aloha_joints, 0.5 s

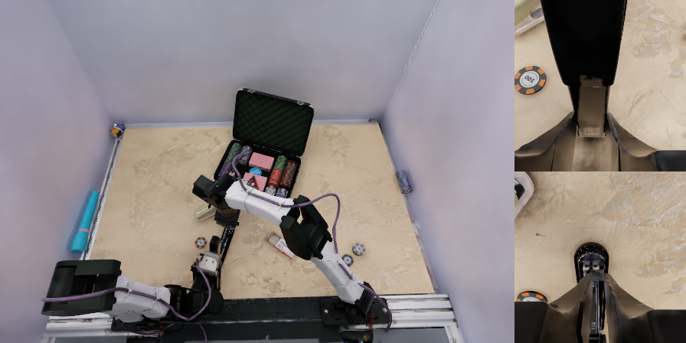R joints 55 134 117 -69 14 71, 271 70 42, 22 -9 -97, -28 -96 3, 11. L joints -88 75 6 24 -65 -42, 150 112 37, 91 -28 -30, -29 -96 0, 24. Camera -147 -5 1000, 55 -2 -83, -3 -100 1
[-1.541, 1.301, 0.106, 0.413, -1.141, -0.728, 0.27, 0.961, 2.347, 2.037, -1.197, 0.246, 1.236, 0.13]

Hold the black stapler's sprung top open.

[-1.540, 1.302, 0.106, 0.385, -1.133, -0.737, 0.00, 0.968, 2.326, 2.032, -1.199, 0.244, 1.243, 0.05]
